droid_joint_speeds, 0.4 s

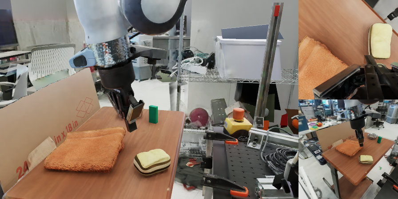R joints 13 24 7 -113 -13 124 -21, 530 156 111, -16 -19 -97, -75 66 0, 0. Camera 336 707 363, 25 -92 -30, -97 -26 0

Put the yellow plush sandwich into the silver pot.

[0.06, 0.06, 0.02, -0.01, -0.03, -0.06, 0.14, 0.39]
